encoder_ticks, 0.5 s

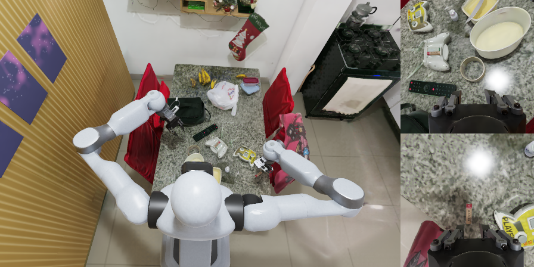R joints 82 11 -135 120 -9 0 -69, 316 -387 77, 5 -6 -100, 80 60 0, 28. L joints -39 -43 71 -90 -23 -8 74, 483 106 210, -8 -36 -93, -68 70 -21, 44. Camera -154 -4 1306, 50 -1 -86, 2 -100 2
2981,2173,515,3413,1948,2044,1262,28,1601,1557,2851,1029,1782,1961,2892,44

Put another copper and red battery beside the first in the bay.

2975,2175,481,3395,1943,2052,1301,28,1601,1557,2851,1029,1782,1961,2892,45
